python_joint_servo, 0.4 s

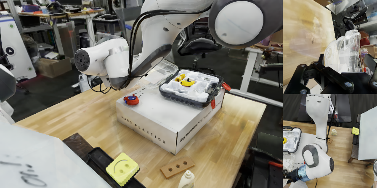R joints 8 58 -14 -69 -64 120 -134, 796 -210 208, 19 -89 -42, -24 -46 86, 84. Camera 276 455 538, 47 -73 -50, -85 -53 -3
arm.servo_j([0.142, 1.008, -0.245, -1.197, -1.114, 2.092, -2.339])
arm.gripper.move(0.084)

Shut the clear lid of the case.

arm.servo_j([0.208, 0.773, -0.293, -1.458, -1.133, 2.082, -2.020])
arm.gripper.move(0.083)
